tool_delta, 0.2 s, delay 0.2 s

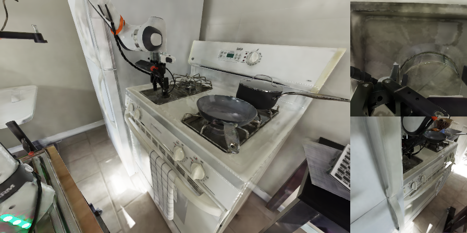R -82 278 701, 0 100 0, -63 0 78, 88. Camera 284, 2 53 85, 100 -4 0

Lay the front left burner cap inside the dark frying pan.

R497501503500500500460
